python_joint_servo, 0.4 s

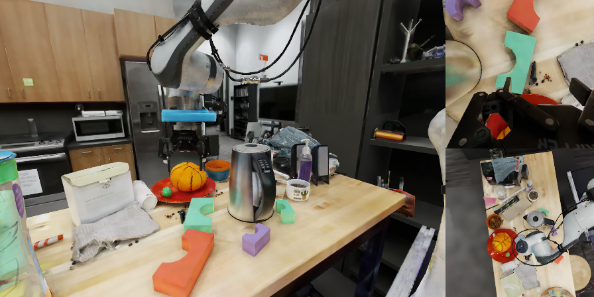R joints 34 17 -19 -108 17 117 32, 556 203 159, -16 13 -98, 44 90 5, 88. Camera 58 457 370, 76 -61 -25, -63 -78 -2
arm.servo_j([0.587, 0.301, -0.328, -1.881, 0.304, 2.045, 0.556])
arm.gripper.move(0.088)

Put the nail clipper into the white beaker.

arm.servo_j([0.691, 0.546, -0.423, -1.708, 0.277, 2.090, 0.628])
